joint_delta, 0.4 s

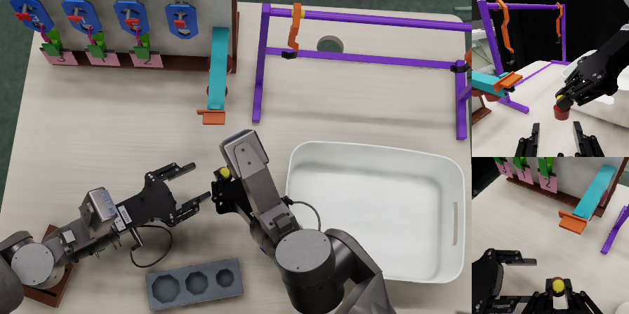R joints -5 19 -46 -110 24 41 -20, 350 40 112, 60 45 -66, 54 -84 -9, 15. L joints -5 46 62 -76 -31 -43 -14, 338 88 93, 53 -85 -8, -85 -52 -4, 44. Camera 124 9 975, 28 2 -96, 7 -100 0

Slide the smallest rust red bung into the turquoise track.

R508481499510499515491485 L503497501498506502506502
